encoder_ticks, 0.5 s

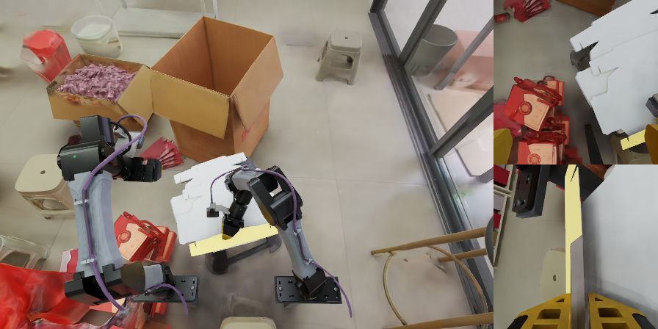R joints 36 130 79 -70 -50 -68, 170 48 521, -71 44 -55, 67 19 -72, 7. L joints 14 77 98 -85 8 16, 270 274 808, 45 -3 -89, -6 -100 0, 92. Camera -113 -43 1435, 54 1 -84, 1 -100 -1
2453,3522,2951,1248,1475,1276,7,2211,2929,3168,1076,2142,2233,92

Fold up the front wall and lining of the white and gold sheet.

2453,3522,2952,1246,1450,1271,2,2211,2929,3168,1076,2142,2233,93
